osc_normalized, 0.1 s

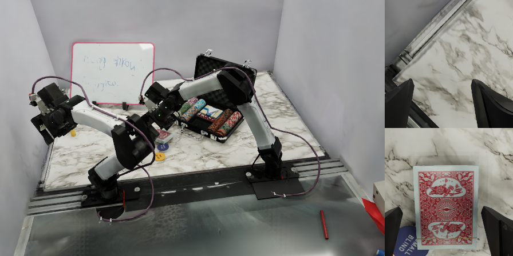R 286 101 38, 38 38 -84, 71 -71 0, 85. L 167 478 169, 52 54 -66, 72 -70 -1, 61. Camera -797 143 928, 77 -13 -63, -17 -99 0

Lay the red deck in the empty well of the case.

[-0.005, 0.003, -0.003, 0.000, 0.000, 0.000, -1.00, 0.000, 0.000, 0.000, 0.000, 0.000, 0.000, -0.45]
